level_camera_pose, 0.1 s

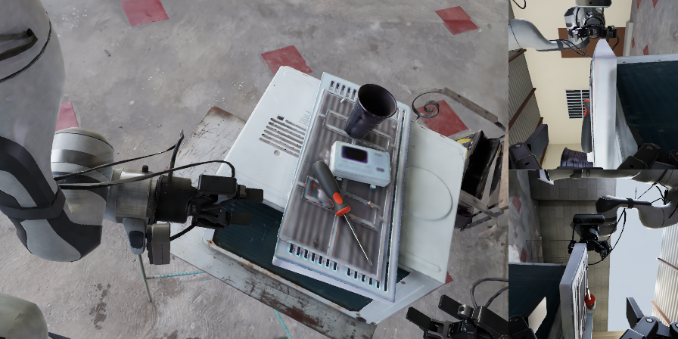R 363 654 170, -88 -8 46, 7 -100 -3, 88. L 96 643 319, 100 5 -3, -5 100 2, 88. Camera 1007, 12 85 52, 99 -14 0
R591663292412492546507400497088 L524661330600505497495600502088

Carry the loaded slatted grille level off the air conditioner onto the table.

R590665293413492549509400500088 L526662329600504499496600499088
